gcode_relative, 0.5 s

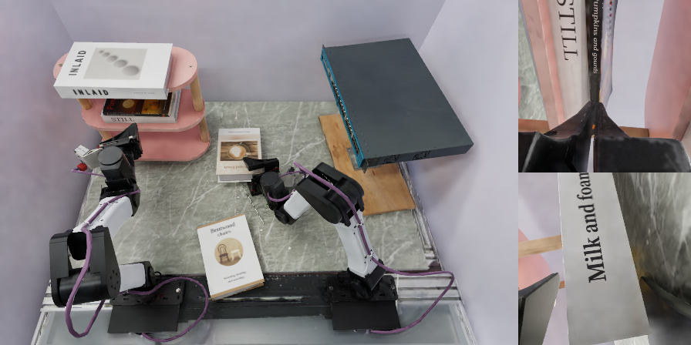R 398 19 46, 91 29 -31, -30 -6 -95, 77. L 410 355 252, 95 30 -6, 6 1 100, 4. Camera -179 8 966, 52 -2 -85, -2 -100 2

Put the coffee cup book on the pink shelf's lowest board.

T1 G91 G1 X0.6 Y-0.7 Z5.0 A2.1 B-6.3 C-0.2 S42.6
T2 G91 G1 X0.0 Y0.0 Z0.0 A0.0 B0.0 C0.0 S4.1
